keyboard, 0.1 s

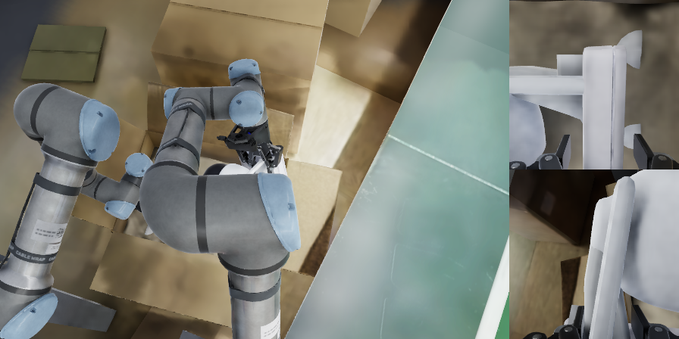R 23 1093 477, 16 85 -51, -88 36 31, 45. L -331 1438 513, 3 100 -1, -98 4 22, 60. Camera 1126, 0 91 41, 100 0 0

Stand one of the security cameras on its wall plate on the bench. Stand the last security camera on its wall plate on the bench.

R> d18 r13 s15 k5 q6 j1 x40 L> r8 z3
